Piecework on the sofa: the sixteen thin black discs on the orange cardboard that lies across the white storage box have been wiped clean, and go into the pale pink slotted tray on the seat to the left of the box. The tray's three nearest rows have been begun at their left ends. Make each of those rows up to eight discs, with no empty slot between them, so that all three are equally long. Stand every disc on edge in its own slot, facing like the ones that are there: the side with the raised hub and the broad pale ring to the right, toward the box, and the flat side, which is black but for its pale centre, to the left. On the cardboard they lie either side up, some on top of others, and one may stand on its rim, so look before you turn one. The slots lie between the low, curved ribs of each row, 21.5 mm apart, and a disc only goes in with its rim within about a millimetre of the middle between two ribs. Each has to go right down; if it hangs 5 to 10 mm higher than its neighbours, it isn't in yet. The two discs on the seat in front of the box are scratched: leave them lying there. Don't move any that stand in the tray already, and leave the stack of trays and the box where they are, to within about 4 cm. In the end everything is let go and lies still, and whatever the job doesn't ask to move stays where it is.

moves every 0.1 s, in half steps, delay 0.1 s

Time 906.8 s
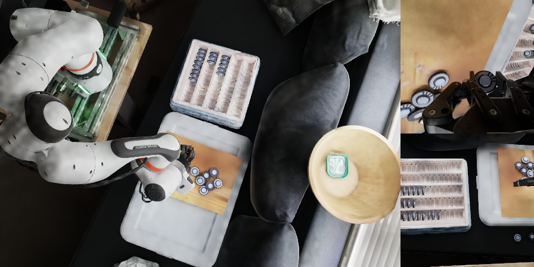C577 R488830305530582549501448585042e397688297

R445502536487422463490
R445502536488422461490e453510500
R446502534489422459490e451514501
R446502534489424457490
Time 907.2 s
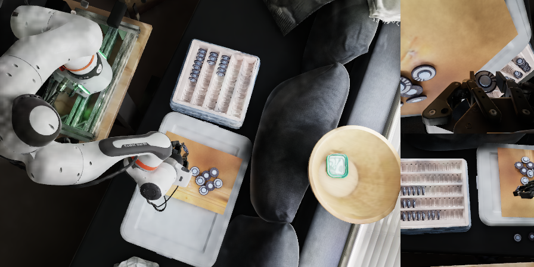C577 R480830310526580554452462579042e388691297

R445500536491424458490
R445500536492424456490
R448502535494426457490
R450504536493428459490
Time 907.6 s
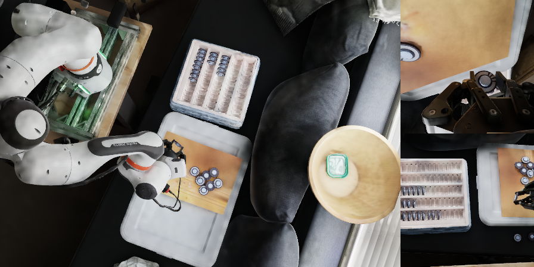C577 R473830314521578559419481555042e381693297

R459516529496442467490
R467526527497454474490
R478536518500472487490
R485546513501484494490
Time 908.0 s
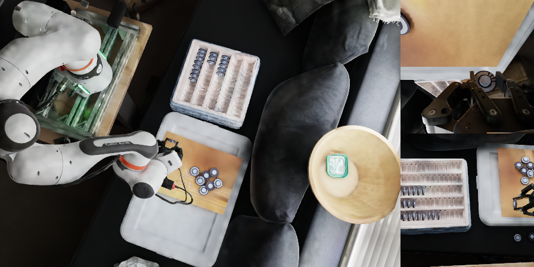C577 R469831317519577561406496535042e376696297

R488546506502494501490
R488544501
R489534499
R489526499499498506490
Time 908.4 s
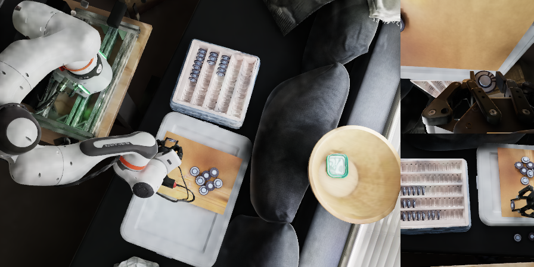C577 R469835318520576562405499532042e375700297

R488520501499498506490
R487520500499496506490
R487520500499496506490
R487520500499496506490
R487520500499496506490
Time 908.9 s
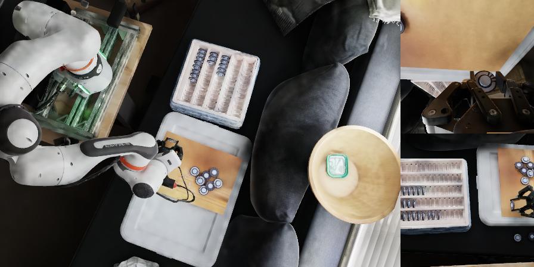C577 R469835318520576562405499532042e375701297

R488516501499496506490
R491510500
R494504499
R495500497
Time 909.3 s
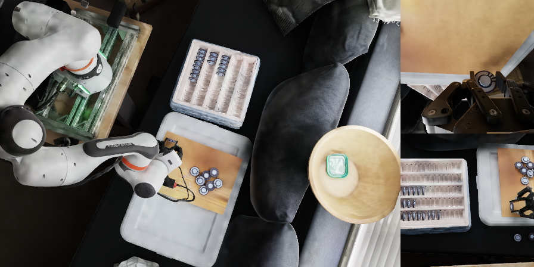C577 R468838318517577562405497531042e377701296

R494498499
R496498500
R497496501
R497496501
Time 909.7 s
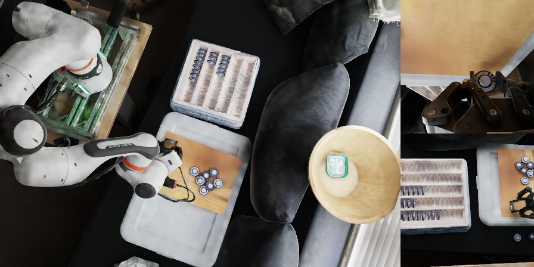C577 R467838318517577562405496530042e377701296

R497496501
R498496499
R498496499
R498496499
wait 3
R501498503
R501498503
R501498503
R501498503
R501498503
R501502503
R502506501
R503510499
R503516499
R505518498
R505522498
R505522498
R508520497
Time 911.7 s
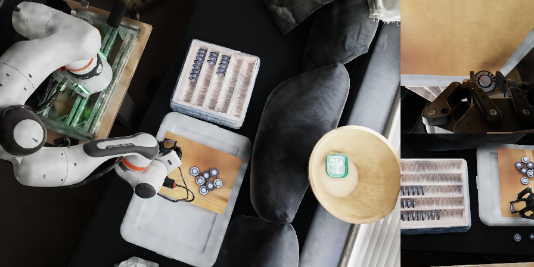C577 R467838318516577562405496530042e377701296

R510520498
R511520496
R511520496501502498514
R511520496501502498513
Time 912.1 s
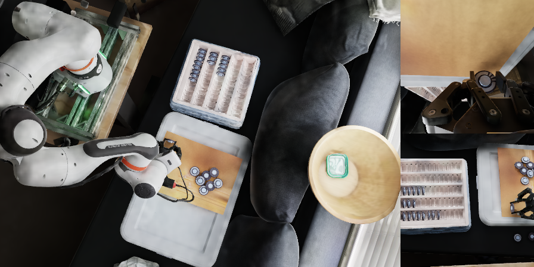C577 R466838318516577562405496530042e378702296

R510518498501502498513
R510514498501500498508
R507508499
R504504497
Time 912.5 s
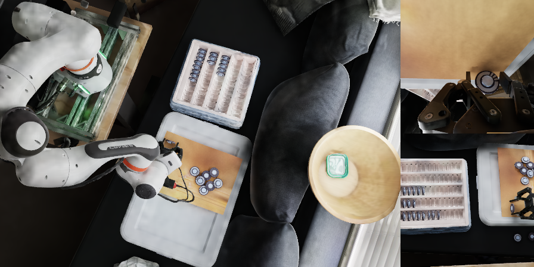C577 R467840318517576563405496531055e378704296

hold
hold
hold
hold
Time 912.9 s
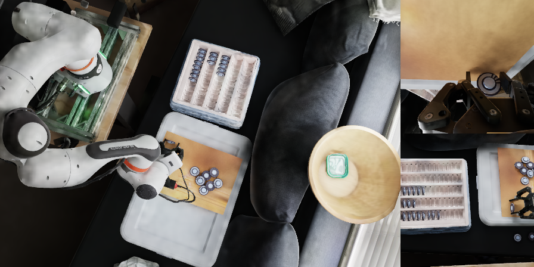C577 R468841318517576563405496531055e378704296

hold
R496478498
R495458497
R494430495
R492402494499502502500
R486396498497510512500
R481400502496518522500
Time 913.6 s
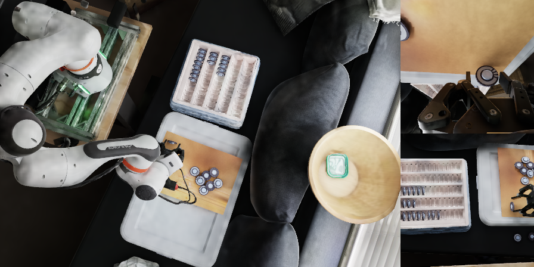C577 R469835316519577561405498531055e377700296

R480424510490534540500
R485446513487548551500
R489468515480560561500
R491484514475568566500
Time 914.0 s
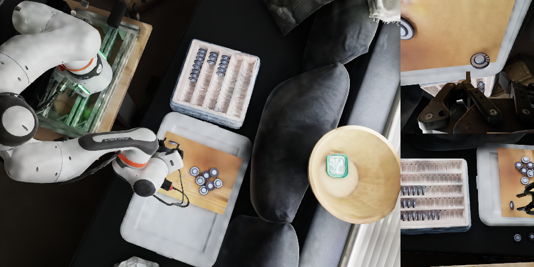C577 R469826316516583554415483550055e382686299

R490490511473570567500
R489488504469572565500e658378558
R489484499467574560500e656384572
R489480495463576555500
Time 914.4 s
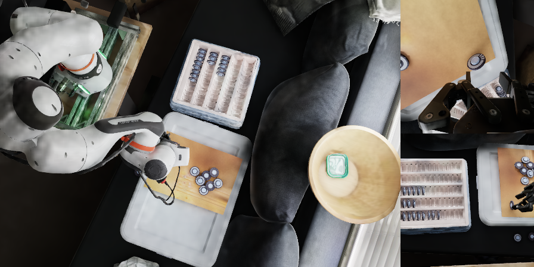C577 R470827318506590543440469574055e398675302

R489478495461578550477
R488476497460580547477
R489476499459582540480
R490478502458582537490
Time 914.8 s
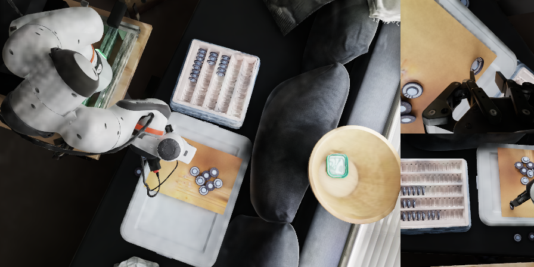C577 R471827317495597525479474594037e419665313

R490482502459578531500
R491488505461574526500
R488500506471558519500
R484510506478544514500
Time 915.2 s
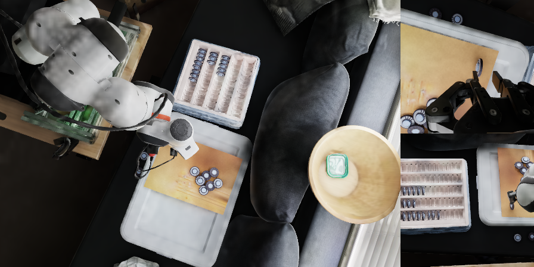C577 R471827317486599509516493599032e435660326

R479522503489526508500
R477532502496514503500
R477538502500508500500
R480540506500508500500
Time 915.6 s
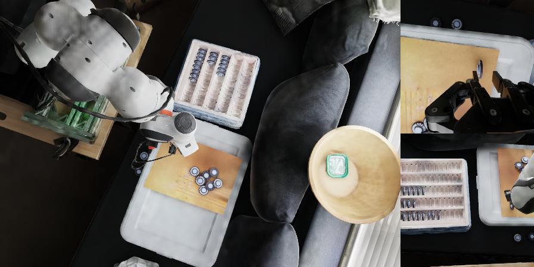C577 R470828317483599504526500597032e441660331

R484534506499508502500
R490528506499506502500
R496518505499506502500
R496512503499506502500
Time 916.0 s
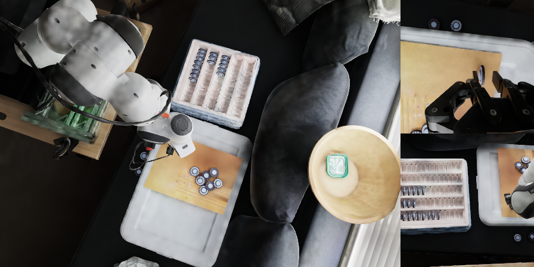C577 R469832317484599505526499597032e443663329

R496510503499508502500
R496508503499508502500
R494508504499508502500
R494508504499506502500
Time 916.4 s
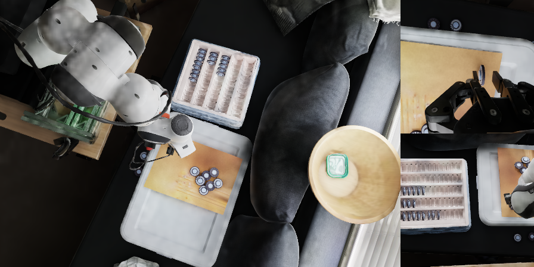C577 R469832317484599505527500596032e443664329

R496506503
R498504499
hold
hold
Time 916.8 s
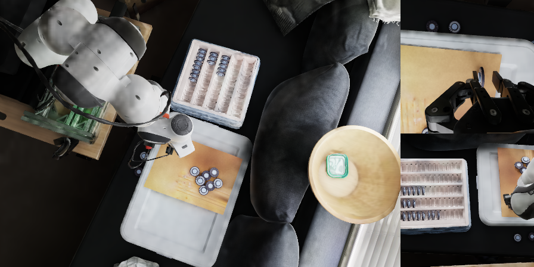C577 R468833318483598505529500596032e443664328

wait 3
R503500499
R508500497
R511502496
R513502495
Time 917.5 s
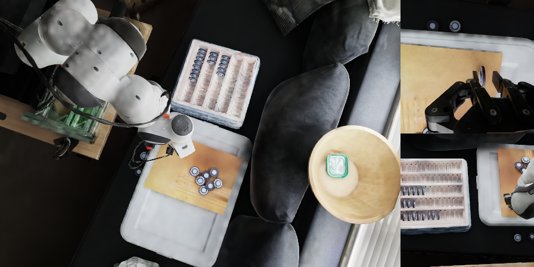C577 R469833317484599505529500596032e443664328

R510502498
R506502501
R503502504
R502502505
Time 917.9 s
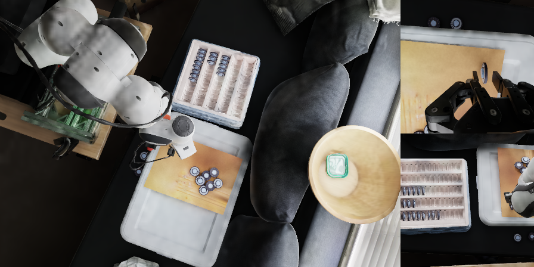C577 R470834316484599504529501596032e444665328

R502500505501500503468
R500500504501500503468
R501500503502500501470
R499500502502500501481
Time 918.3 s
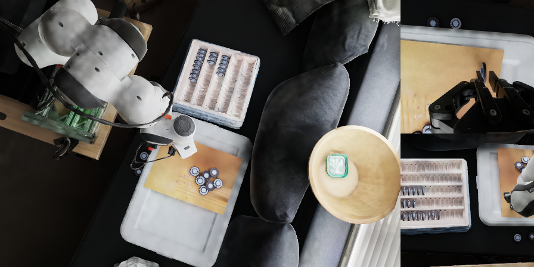C577 R470834317483599504529500596014e444665328

R499500502500500500491
R498500499500500500494
R498500499500500500494
R498500499500500500494
hold
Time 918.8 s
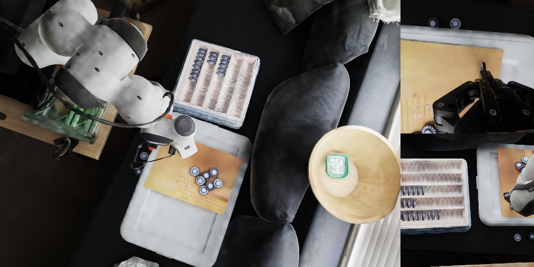C577 R470834317483598505529500596006e444665328

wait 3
R498484499
R498468499
R500444504
R501420507
R510414534499498497495
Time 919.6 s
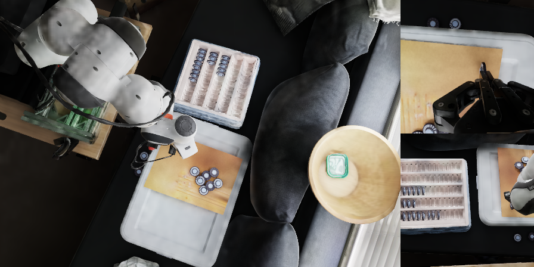C577 R471831317483598505530500596006e442663329

R516416559
R530442601498498495495
R541468633496500494495
R553494658495504491495
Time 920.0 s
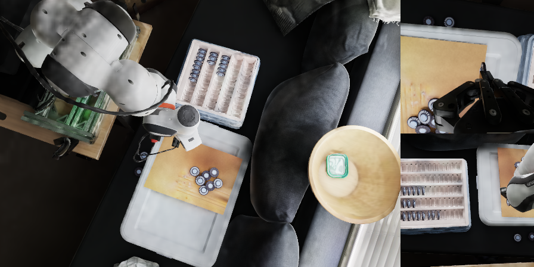C577 R476824327485599505528500596006e442657336

R564510672494504488495
R567518671494504488495
R567526665494504488495
R568530659494504488495
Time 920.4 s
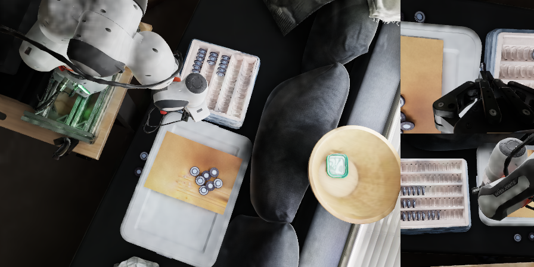C577 R485825351489599504528500596006e450657347

R573534654495504487495
R579536651495504487495
R581538652495504487495e554546637
R577542645494506488495e545548632
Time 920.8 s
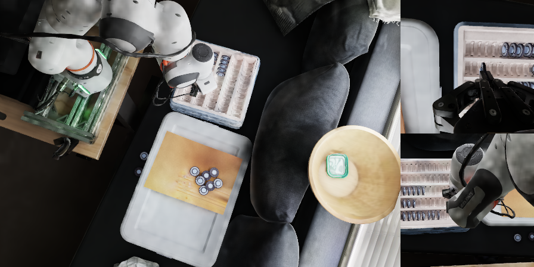C577 R495829376494600502528500596006e459662364

R573544639494504488495
R565546624495504491495
R558550610497504492495
R550554586498504495495
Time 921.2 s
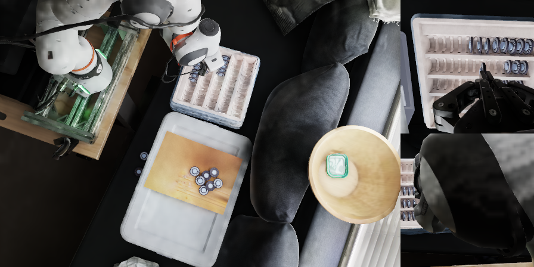C577 R505834401498600501529500596006e465669382

R542556571497504496495
R532556549
R525554536
R518546518
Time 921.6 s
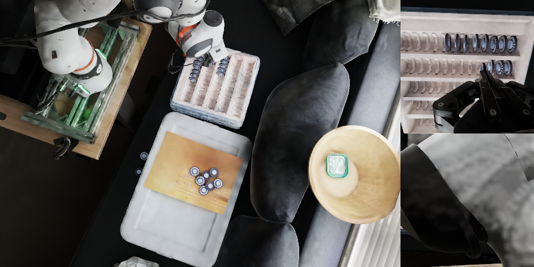C577 R508841410499600501529499596006e468675389

R515538505
R512526499
R511516496
R509508500
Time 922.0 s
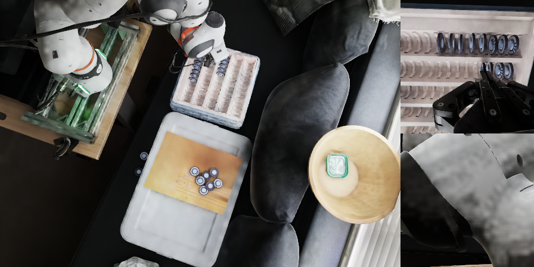C577 R509847411498600501529500596006e470681391

R508502502
R508500502
R508500502
R508500502
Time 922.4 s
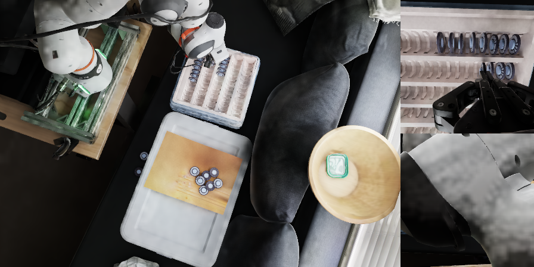C577 R510847411498600501530500596006e470681391

R506500501
hold
hold
hold
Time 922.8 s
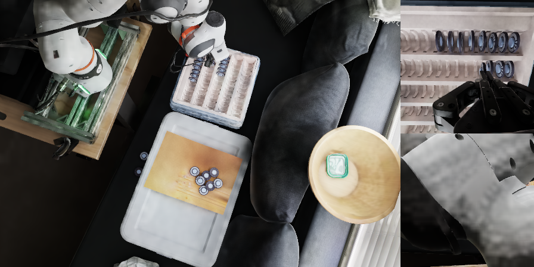C577 R510847412499600500530501595006e470681392

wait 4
R502506501
R503510499
R503510499
R503508499
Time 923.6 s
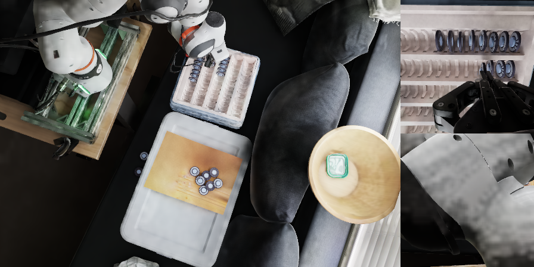C577 R510848411500600499531501595006e470682392

R500504500
hold
hold
hold
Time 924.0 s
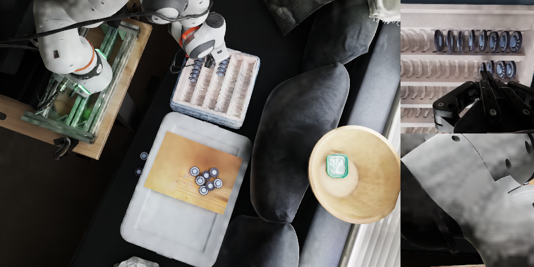C577 R511848412500600500530501595006e470683393

hold
R501502498
R501506498
R501510498
R500512500
R500514500
R500514500
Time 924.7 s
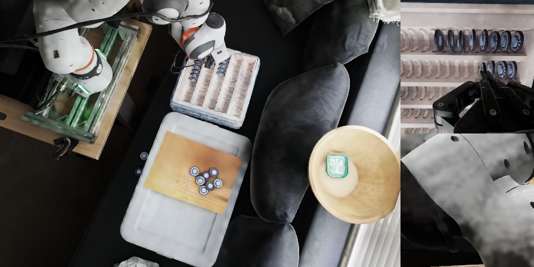C577 R511849411500600500530501595006e471684393

R500514500499502502495
R500514500
R502514501
R500514500
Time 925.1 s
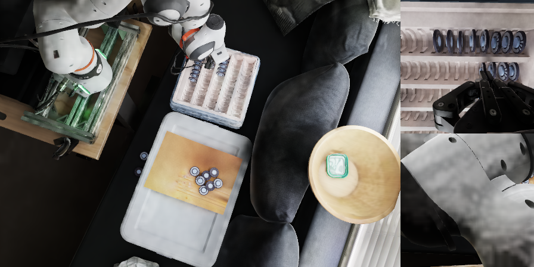C577 R511851411499600500531501595006e471685393

R500516500
R500518500
R500514500
R502510501
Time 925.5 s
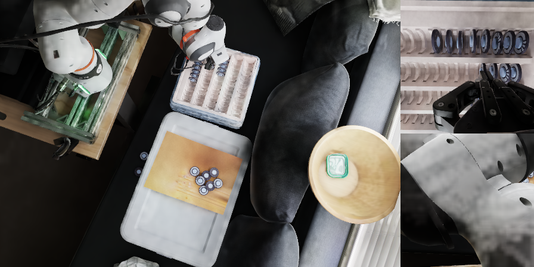C577 R510853411499600499531501595006e472687393

R502506501
hold
hold
hold
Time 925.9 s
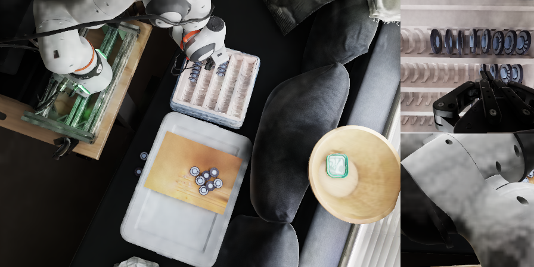C577 R511854411499600499531501595006e472688393

R500502500499500502514
R500502500499500502506
R500502500499500502505
hold
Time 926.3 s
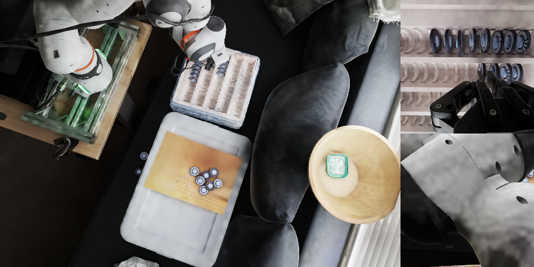C577 R511854411499600499531501595013e472688393

hold
R496498500
hold
hold
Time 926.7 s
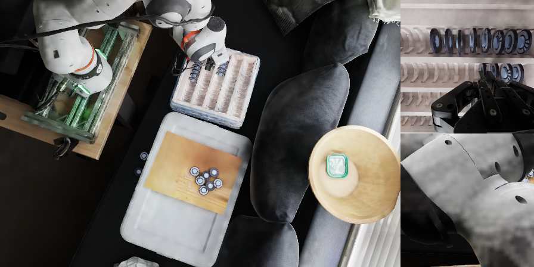C577 R511854411499600499531501595011e472688393

R499498502
R498496504
R498496504
R498488504
R499480502
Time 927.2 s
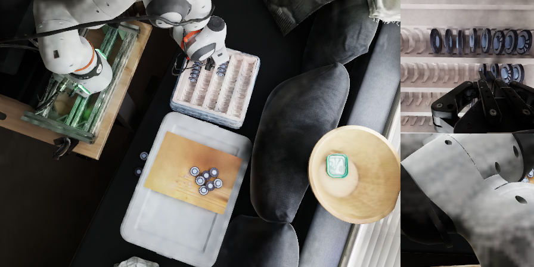C577 R511854411498600499531502595011e472688393

R499462497
R499444493502502501500
R494428466505514498500
R489418439508526497500
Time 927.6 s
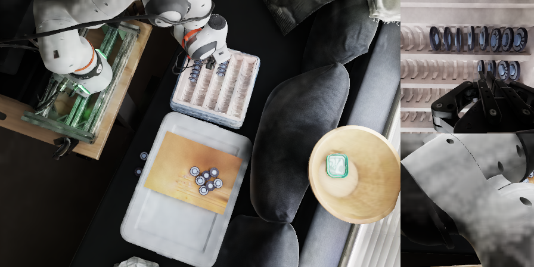C577 R512852411499600499531501595011e471686392

R484420390513544495500
R481422358519558493500
R480432329524572492540
R479438313528582491540
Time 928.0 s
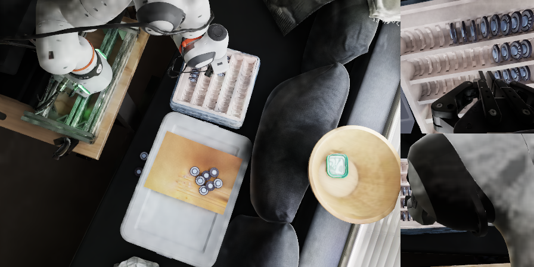C577 R513842393501600505555495583013e469677375

R480442311530584492540
R482442319530582492530
R486442325531580495520
R489442333530578497511
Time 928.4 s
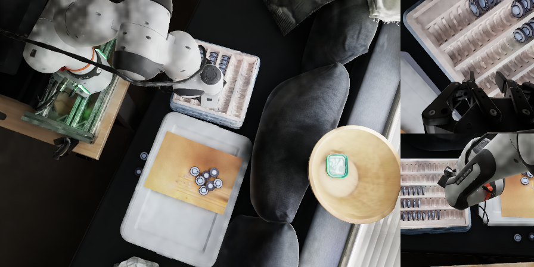C577 R511836362508598517585484551052e459674344

R490442336533576500500
R490444336534574503500
R495446334535572506500e367496388
R501450330535572506500e382504413
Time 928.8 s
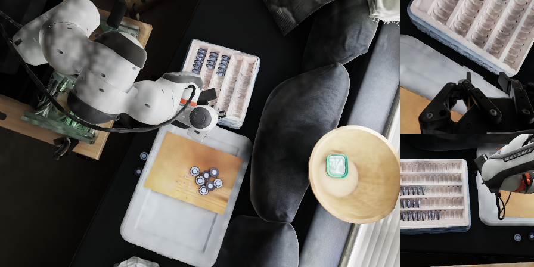C577 R509828334516595528598481509053e441672320

R506460334536568508500
R509468338538566509500
R512486341540566510500
R513502342540568513500
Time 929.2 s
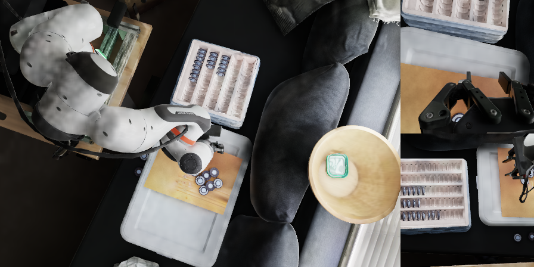C577 R507821307521590538595489471053e426674310

R517524353540564513500
R517540362538562514500
R517554391532550513500e515598465
R517562417524540509500e522592473
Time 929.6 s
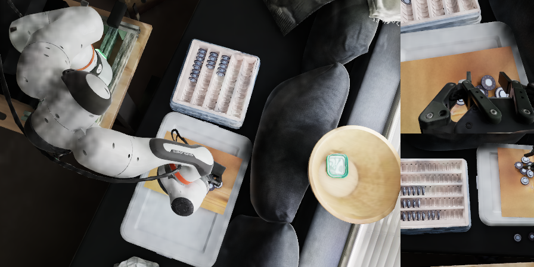C577 R508821289528585546584502445053e422681304

R519558456514524507500
R518552482506512505500
R516536499503504504500
R510522503
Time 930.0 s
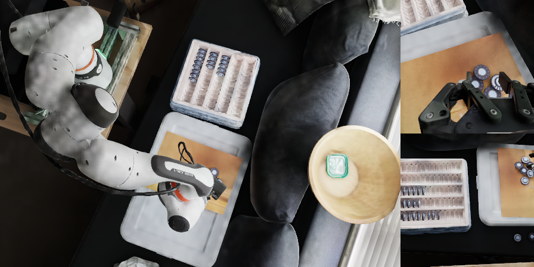C577 R510828282532581549577509436053e423690301

R504514497
R499510493
R497510492
R495510491
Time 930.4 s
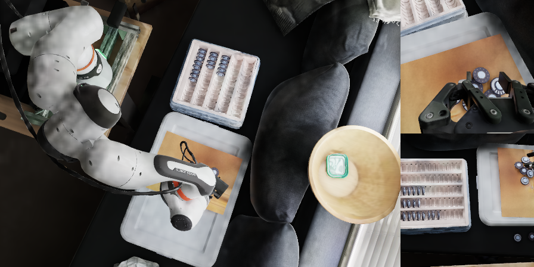C577 R511829283532581549577509437053e424691301

R496510494
R496510494
R499508497
R501506498
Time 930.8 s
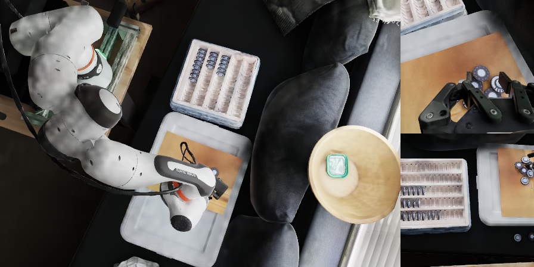C577 R510830282531581549576509436053e424691301

hold
hold
hold
hold
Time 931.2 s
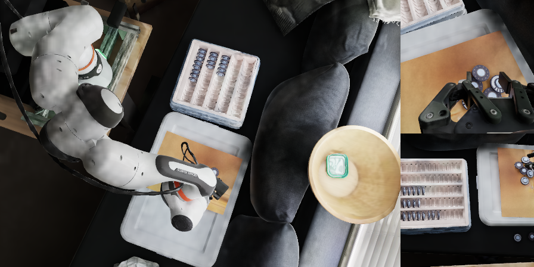C577 R510830282531582549576510436053e425692301

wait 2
R506514510
R513528519502500496500
R522546528504500495500
R531560533505500494500
R529560523503500493500
R527554513499500493500
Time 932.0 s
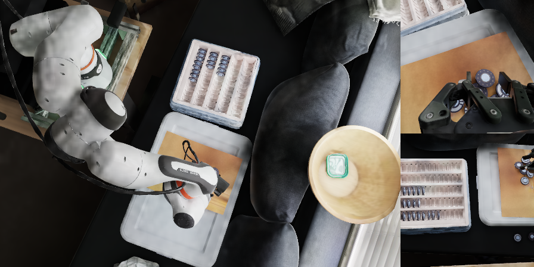C577 R512836287531580552576512436053e427696301

R517540501496500494500
R510528494495500493500
R505514489495500493500
R504506491494498495500
